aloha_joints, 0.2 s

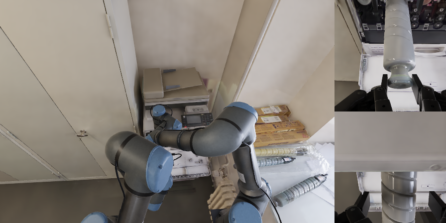R joints -45 -121 -100 -49 90 41, 528 32 28, 0 0 -100, 5 -100 0, 80. L joints -125 -123 -146 37 116 -29, 376 25 20, 71 4 -71, 5 -100 0, 35. Camera -106 16 983, 69 -3 -72, -5 -100 0
[-2.175, -2.139, -2.540, 0.642, 2.019, -0.509, 0.40, -0.791, -2.104, -1.748, -0.858, 1.570, 0.717, 0.91]

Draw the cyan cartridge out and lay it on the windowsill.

[-2.175, -2.139, -2.540, 0.642, 2.019, -0.509, 0.00, -0.790, -2.110, -1.753, -0.848, 1.569, 0.718, 0.91]
